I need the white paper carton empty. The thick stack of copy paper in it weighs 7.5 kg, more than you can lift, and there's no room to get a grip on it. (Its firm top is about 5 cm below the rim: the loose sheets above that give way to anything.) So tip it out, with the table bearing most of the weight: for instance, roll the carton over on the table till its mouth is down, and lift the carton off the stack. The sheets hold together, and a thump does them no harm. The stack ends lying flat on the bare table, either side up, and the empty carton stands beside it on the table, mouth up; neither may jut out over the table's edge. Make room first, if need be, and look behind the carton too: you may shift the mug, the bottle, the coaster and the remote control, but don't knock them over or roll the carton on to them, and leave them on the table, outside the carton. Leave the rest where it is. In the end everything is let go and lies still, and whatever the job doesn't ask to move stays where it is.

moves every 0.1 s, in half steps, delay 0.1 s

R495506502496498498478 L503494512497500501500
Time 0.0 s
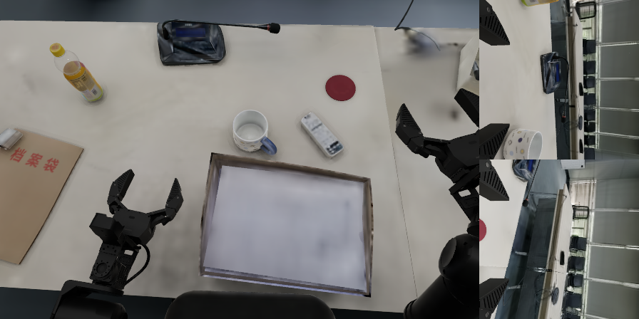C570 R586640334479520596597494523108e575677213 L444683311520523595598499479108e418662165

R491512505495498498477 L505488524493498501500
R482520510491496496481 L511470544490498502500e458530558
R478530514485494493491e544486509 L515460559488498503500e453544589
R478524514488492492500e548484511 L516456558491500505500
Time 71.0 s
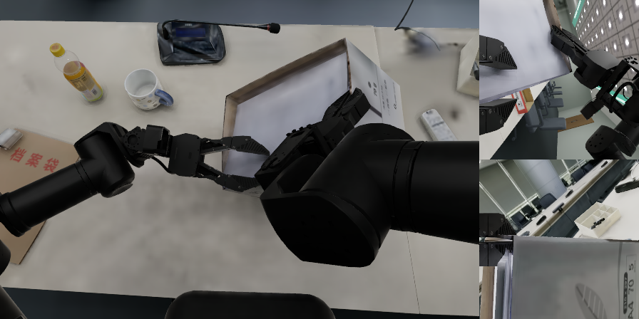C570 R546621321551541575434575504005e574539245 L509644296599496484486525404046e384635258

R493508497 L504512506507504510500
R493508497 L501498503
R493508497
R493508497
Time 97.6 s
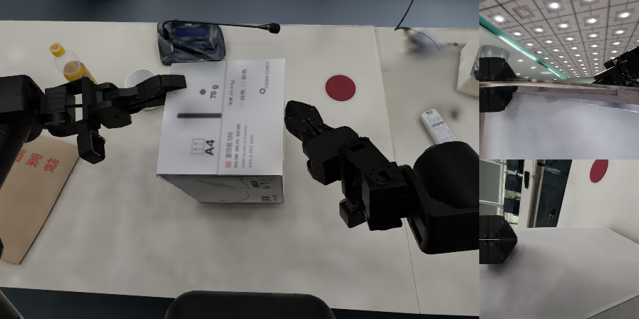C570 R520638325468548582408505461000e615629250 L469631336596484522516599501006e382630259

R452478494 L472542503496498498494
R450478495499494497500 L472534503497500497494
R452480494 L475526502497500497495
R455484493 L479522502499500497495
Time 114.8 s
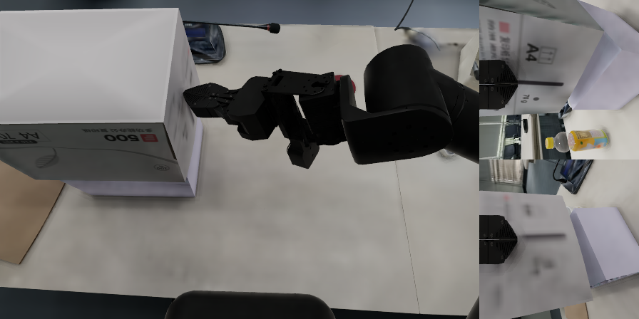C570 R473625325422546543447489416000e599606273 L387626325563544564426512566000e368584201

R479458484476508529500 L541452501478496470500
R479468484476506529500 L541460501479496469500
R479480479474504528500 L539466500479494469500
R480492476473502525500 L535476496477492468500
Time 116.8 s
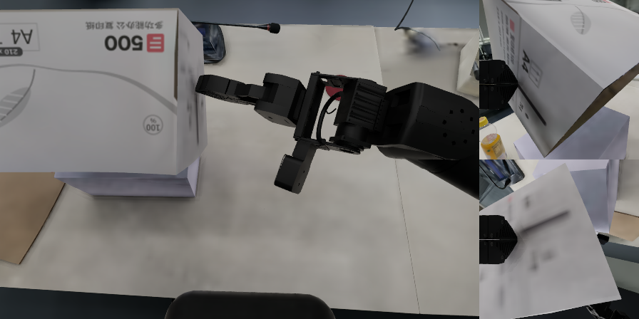C570 R480618326415532541460409487000e610622261 L393617324563542565466591475000e379563225

R513492475478500514500 L563498482472490470500
R516492474478500514500 L566498480472492470500
R517492472476498515500 L566500480471492467500
R518490475476498515500e515508476 L570500481471492467500
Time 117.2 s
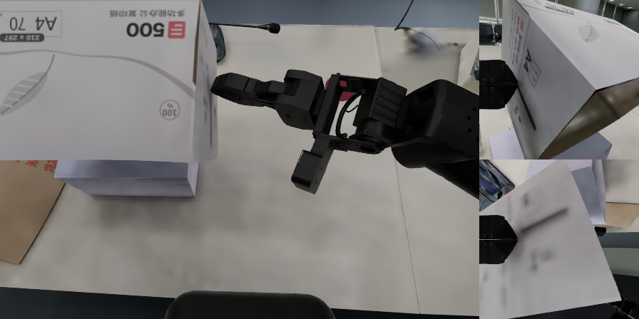C570 R487618326414532540467406505000e614622256 L399617323563541566487589457000e387555232

R520492476476500513500e516506474 L572500482470494469500e534482531
R522494475476500513500 L574498481470496469500e531486527
R526494472475498513500 L575494479474496466500
R527494475474500514500 L578494478473498468500
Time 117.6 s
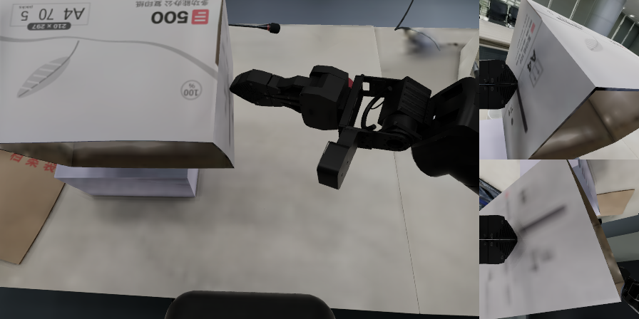C570 R496618325413532538476406524000e619621249 L408617322564541565509580441000e394552238

R529494476474500514500 L579498476470500469500
R530494476474500514500 L583500476470502469500e524486506
R534494478475498513500 L589496474471502467500
R537494477475498513500 L590494475473504468500
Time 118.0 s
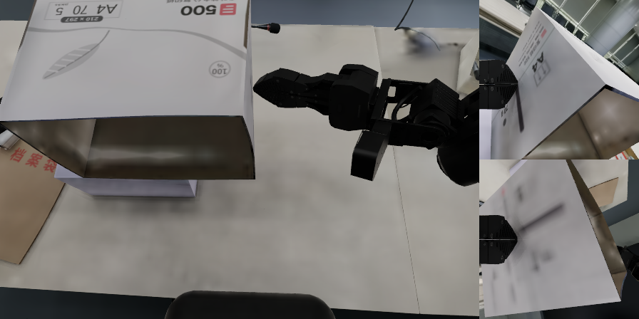C570 R506618325412531536486411544000e623618242 L418618321568539562529563428000e400550244

R538494480474500514500 L595498470472506470500e525484498
R540494481472500514500 L595500469472506470500e510482474
R543496482470502513500 L600492473474508471500
R546494481472502514500 L602490474474508471500
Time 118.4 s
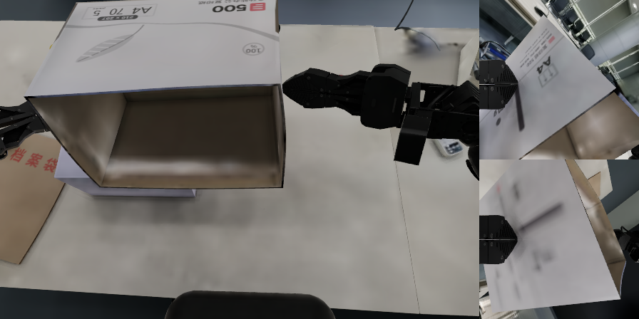C570 R517618324411531534496422562000e627613234 L430619319573537558543540419000e404547242

R548494482471502511500 L603494472473508472500e489490457
R546494486474502510500 L599494470476510476500e485494460
R538494489478502510500 L589484474482512477500
R528496486481500507500 L575490475484512482500
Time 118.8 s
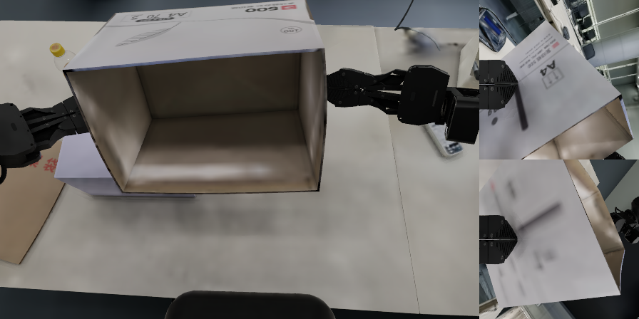C570 R530617324411532532505436577000e629607227 L443619318578533553551516415000e402545236

R507496485489496504500 L554492478492510490500
R503496488491496505500 L547492478495510491500
R504494486491496505500 L547494479493508490500
R506496487491498505500 L549494478491510491500
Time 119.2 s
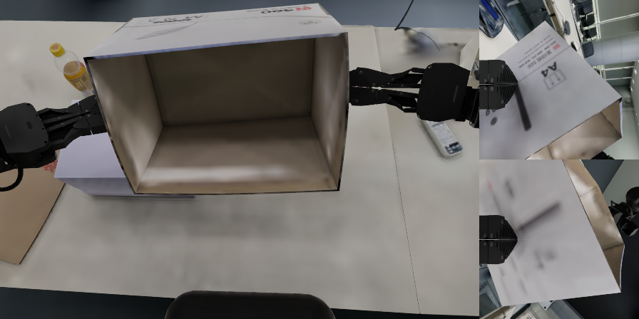C570 R536618324411533531508444582000e630605225 L450619317580531551552506415000e402545235

R501496487493498506500 L545494479493510492500
R499496488494498504500 L540492479496510494500
R497496488495496502500 L538494480496510494500
R497494488495496502500 L537494482496510494500
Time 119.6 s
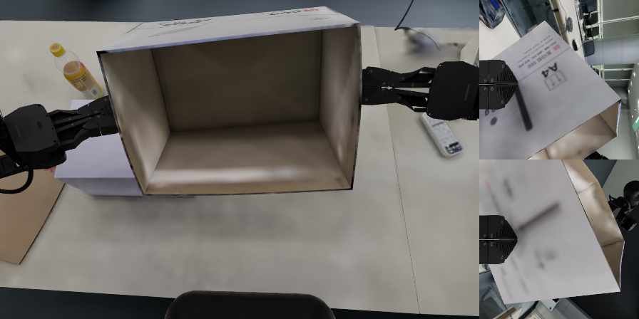C570 R540618324411533531511449585000e630604223 L453619317582530549552499415000e402545235

R496492489496496505500 L538494480495510496500
R494490489498496505500 L535494481495510496500
R490492489 L531494481499510497500e495500491
R484494486501494503500 L525494483501508498500
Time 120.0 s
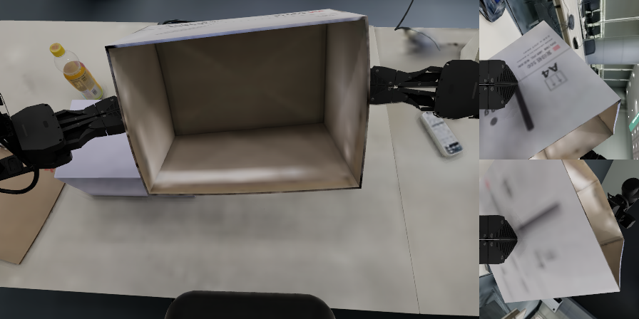C570 R542618324411533531512452587000e630603222 L456619316583529548552494415000e402545235

R482494485501494503500 L523492484503508499500
R482494485501494503500 L523492484503508499500
R482494485501494503500 L521494483501510498500
R482494485501494503500 L521494483500510500500
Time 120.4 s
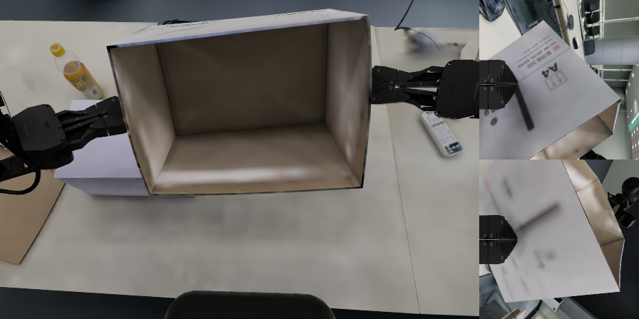C570 R542618324411533531513452587000e630603222 L456619316583529548552494415000e401545234

R481494485501494503500 L521494483500508500500
R480494486501494503500 L520492485502508501500
R481494485501494503500 L520494485503508499500
R481494485501492503500 L519496487503508499500
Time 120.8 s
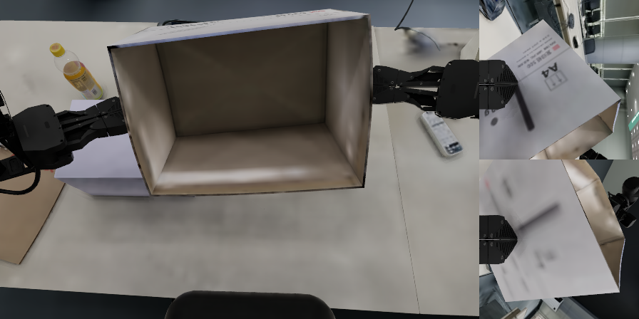C570 R542618325411533532513452587000e630603222 L456619316583529548551494414000e401545234

R481494485501492503500 L520496485500508500500
R480494486501494503500 L520496485500508500500
R480492486501494503500 L520494485502508501500
R480494486501494503500 L520494485502508501500
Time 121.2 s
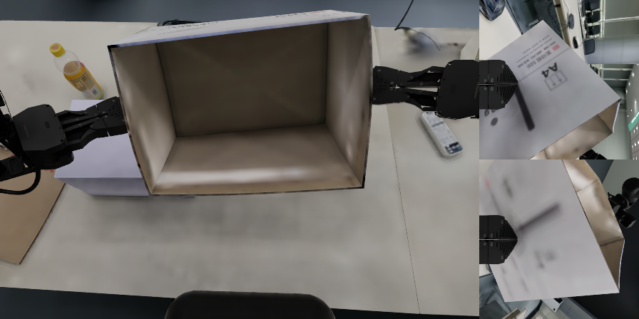C570 R542618324411534531512452587000e630603222 L456619316583529548552494414000e401545234

R480494486501494503500 L520494485500508500500
R480492486501494503500 L520496485501508498500
R480492486501494503500 L520494485503508499500
R480492486501494503500 L520496485502508501500
R480492486501494503500 L518496484500508500500
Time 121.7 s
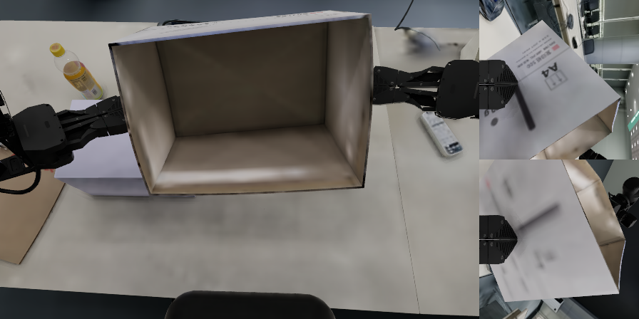C570 R543618325411534531513452587000e630603222 L457619316583529548552494415000e401545234

R478492486501494503500 L518496484500508500500
R478490486503494503500 L518496484500508500500
R479490484503492503500 L518496484500508500500
R479492484501492503500 L520496485503508499500
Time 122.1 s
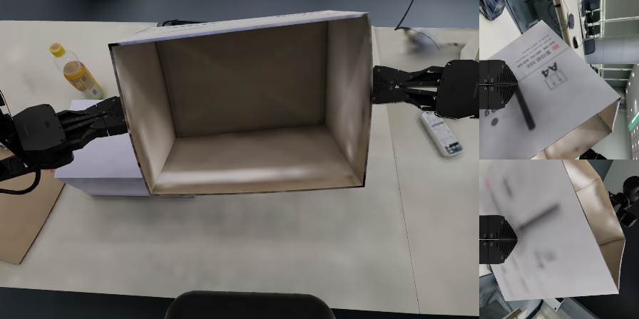C570 R542618325411534532513452587000e630603222 L456619316583529548552494415000e401545234

R481492485501494503500 L521494483503508499500
R480492486501494503500 L521496483500508500500
R480492486501492503500 L519498482500508500500
R479492484501492503500 L518496484500508500500
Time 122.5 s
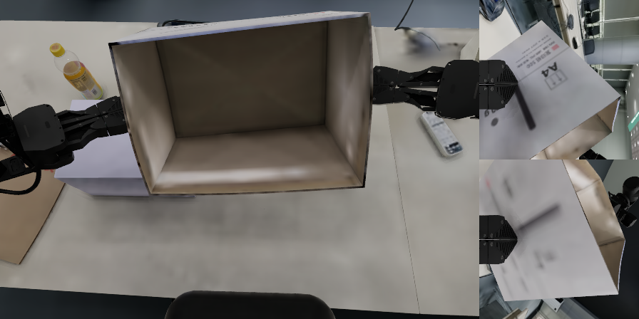C570 R543618324411534531513452587000e630603222 L456619316583529548552494415000e401545234

R480490486503494503500 L520496485500510500500
R480490486503494503500 L520494485500510500500
R480492486501494503500 L520494485503508499500
R481492485501494503500 L520494485503508499500
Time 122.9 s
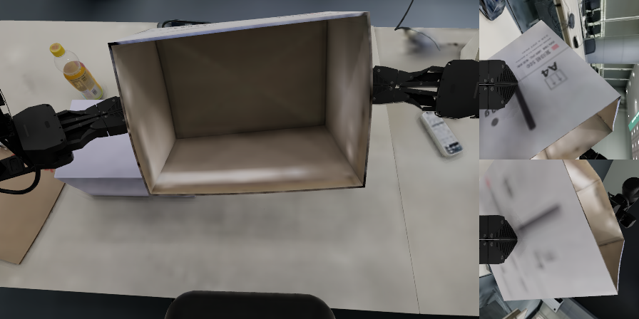C570 R543618325411534531513452587000e630603222 L456619316583529548551494414000e401545234

R481492485501494503500 L519496482500508500500
R479492484503492503500 L519498482500508500500
R478492486503492503500 L518496484500508500500
R480492486501494503500 L520496485500508500500
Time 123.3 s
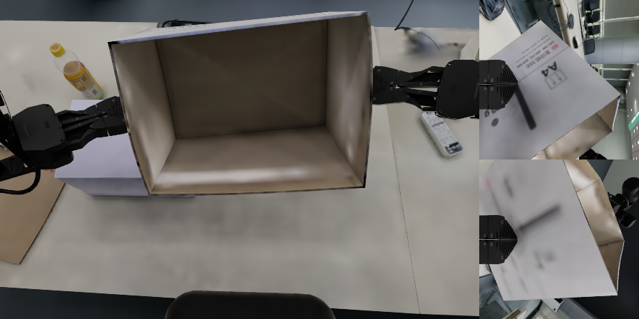C570 R542618324411533531513452587000e630603222 L456619316583529548552494414000e401545234

R480494486501494503500 L520496485502508501500
R480494486501494503500 L520494485503508499500
R481492485501494503500 L521496483501508498500
R481492485501494503500 L521498483500508500500
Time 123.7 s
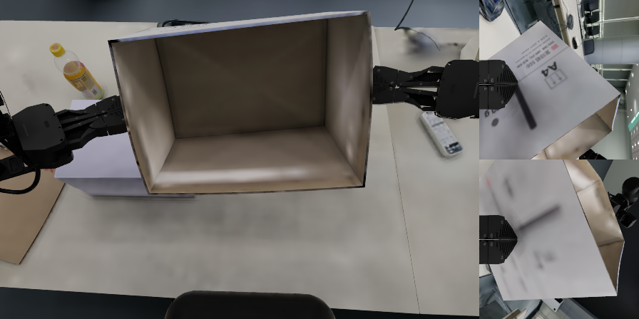C570 R542618325411533531513452587000e630603222 L456619316583529548552495415000e401545234

R481492485501494503500 L519498482500508500500
R480492486501494503500 L518498484500508500500
R480494486501494503500 L518498484500508500500
R480492486501494503500 L518496484500508500500
R480492486501494503500 L518496484500508500500
R480492486501492503500 L520496485502508501500
R480492486503492503500 L520496485502508501500
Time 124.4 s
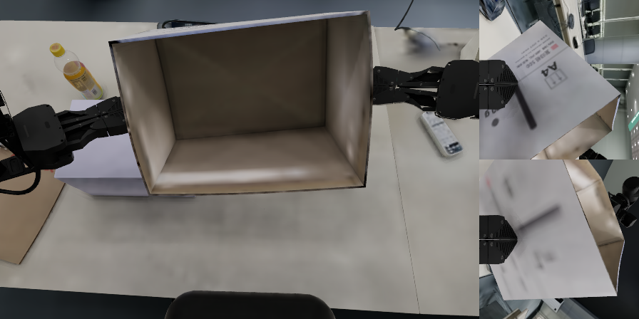C570 R543618324411534531513453587000e630603222 L456619316583529548552494415000e401545234

R480490486503494503500 L520496485500508500500
R480492486502494501500 L519496482500508500500
R481494485502494501500 L521496483501508498500
R480490486503494503500 L520496485503510499500
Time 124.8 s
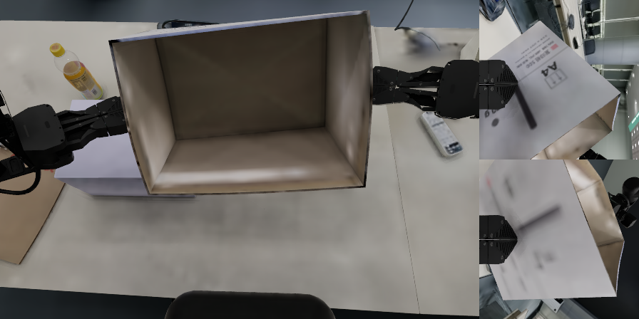C570 R543618325411534531513453587000e630603222 L456619316583529548552494415000e401545234

R478490486503494503500 L518496484502508501500
R479492484501494503500 L518496484500508500500
R479494484501492503500 L518496484500508500500
R481494485501492503500 L520496485500508500500
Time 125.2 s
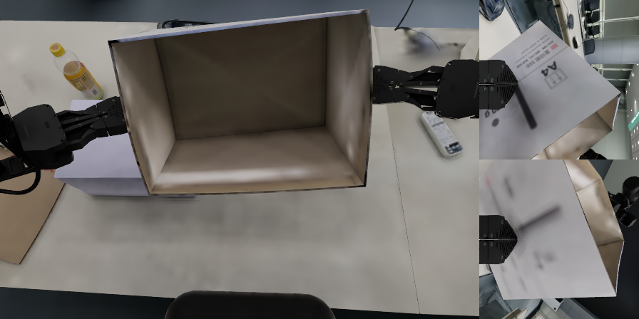C570 R542618325411533532513452587000e630603222 L456619316583529548552494415000e401545234

R480492486501494503500 L520494485502508501500
R480492486501494503500 L520494485503508499500
R480492486501494503500 L520494485503508499500
R480492486501494503500 L521496483500508500500
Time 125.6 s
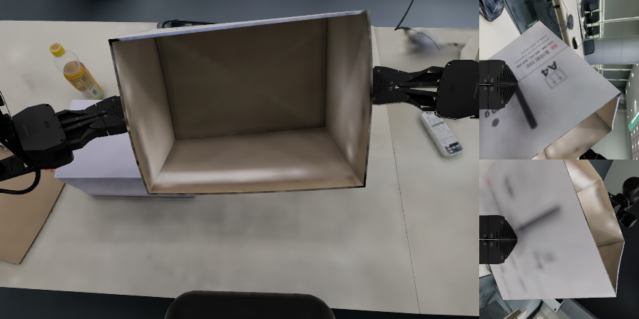C570 R542618325411534531513452587000e630603222 L456619316583529548552495415000e401545234

R481492485503494503500 L519498482500508500500
R481490485503492503500 L518496484500508500500
R479492484501492503500 L518496484500508500500
R480492486501494503500 L520496485500508500500
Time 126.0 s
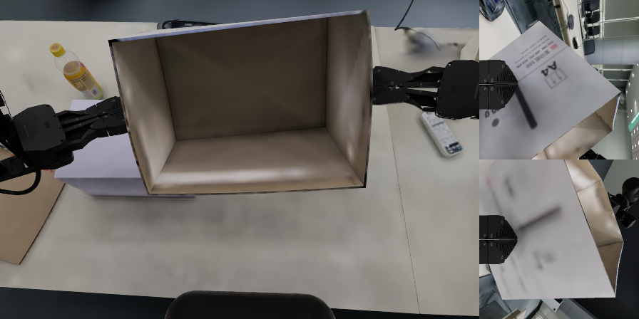C570 R542618324411534531512452587000e630603222 L456619316583529548552494415000e401545234

R479492488501494503500 L520496485503510499500
R480492486501494503500 L520494485503510499500
R480490486503494503500 L520496485500508500500
R480490486503494503500 L520496485500508500500
